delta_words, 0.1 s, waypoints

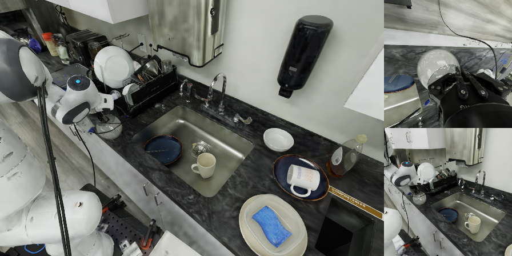R -461 658 737, -21 88 43, -77 -42 48, 6. Camera 744, 0 70 71, 100 0 0

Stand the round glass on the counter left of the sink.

R left 4 up 4 away 18 tipaway 1 cw 1 tipleft 1 open 37
